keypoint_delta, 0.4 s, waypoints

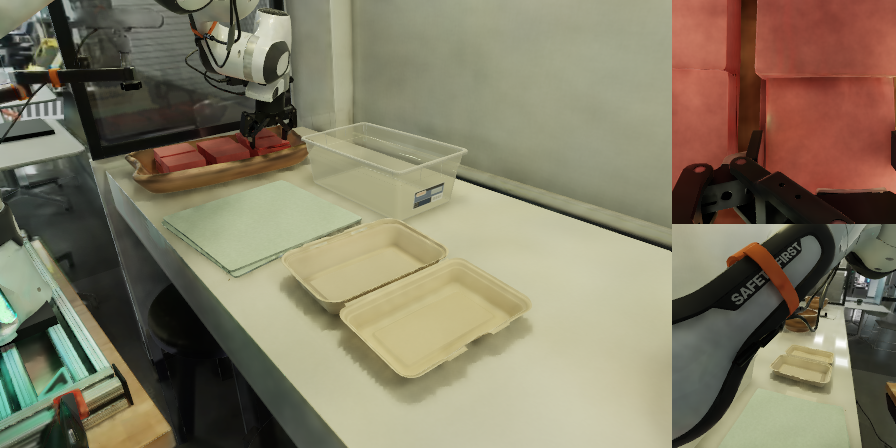R -198 352 1190, -17 95 26, 86 1 52, 88. Camera 409, -2 45 89, 100 5 0

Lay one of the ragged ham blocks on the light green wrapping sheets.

R500507504498499506498496507
